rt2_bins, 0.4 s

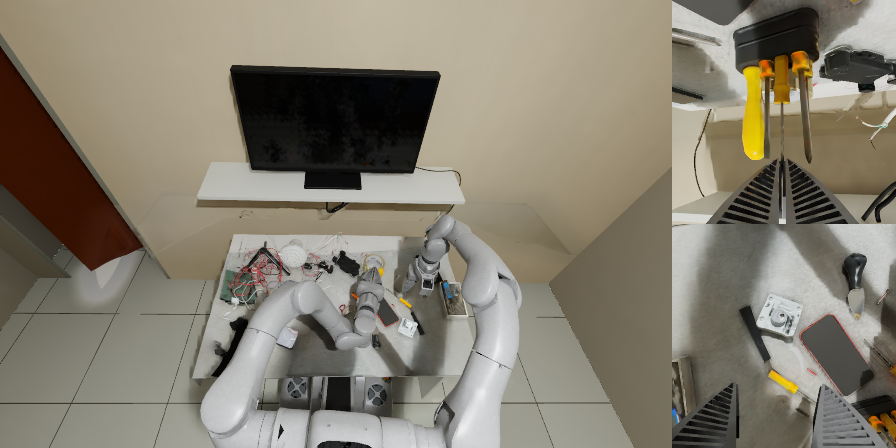R 551 -264 162, 0 0 -100, 7 100 0, 74. L 645 -106 155, 94 -15 -31, 17 99 3, 2. Camera -78 30 1247, 66 3 -75, 8 -100 3

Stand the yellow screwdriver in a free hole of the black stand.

0 128 128 128 128 128 128 98 125 129 127 126 123 128 255
